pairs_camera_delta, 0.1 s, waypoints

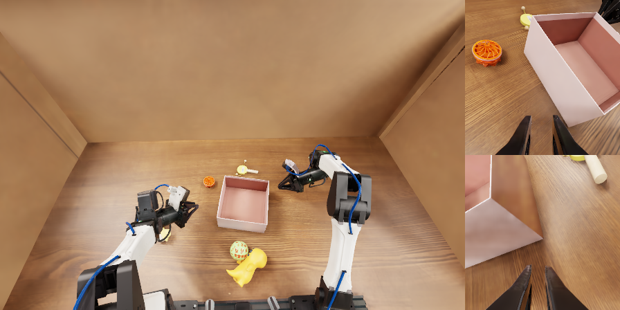R 212 135 941, -80 38 47, 31 -40 86, 13. L -145 192 810, 66 -13 74, 74 30 -60, 18. Camera 873, 0 -63 -78

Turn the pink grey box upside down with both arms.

R: position x=+2 y=-6 z=-25 rotation rx=+2.8 ry=-4.2 rz=+4.3 grip=-6 | L: position x=+6 y=-13 z=-2 rotation rx=+3.2 ry=+4.0 rz=+3.8 grip=-7
